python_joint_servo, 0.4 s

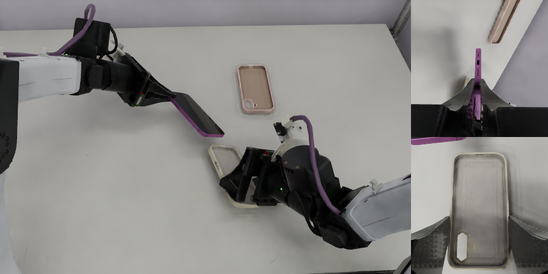R joints 41 87 16 42 5 40, 258 -78 39, 73 49 -48, 21 -82 -52, 75. L joints -14 118 77 -4 35 -64, 447 67 92, 40 -68 -61, 36 -50 79, 8. Camera -108 24 707, 58 -5 -81, -5 -100 2
right.servo_j([0.714, 1.526, 0.271, 0.738, 0.088, 0.691])
right.gripper.move(0.075)
left.servo_j([-0.247, 2.056, 1.338, -0.061, 0.604, -1.121])
left.gripper.move(0.008)

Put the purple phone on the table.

right.servo_j([0.679, 1.285, 0.285, 0.445, 0.236, 0.614])
right.gripper.move(0.062)
left.servo_j([-0.128, 1.896, 1.180, -0.084, 0.499, -1.149])
left.gripper.move(0.000)
